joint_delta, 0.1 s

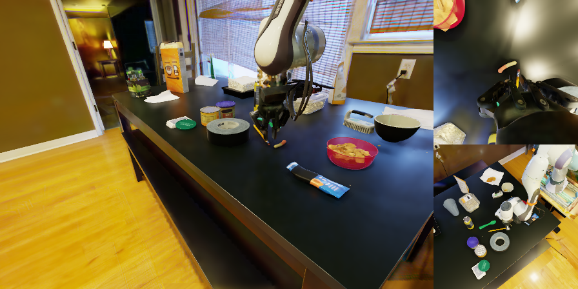R joints 5 37 -6 -119 6 156 25, 569 -10 26, -2 -1 -100, 50 87 -1, 26. Camera 170 513 330, 71 -53 -45, -62 -78 -7

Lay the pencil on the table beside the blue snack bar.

R494526508523506513497499
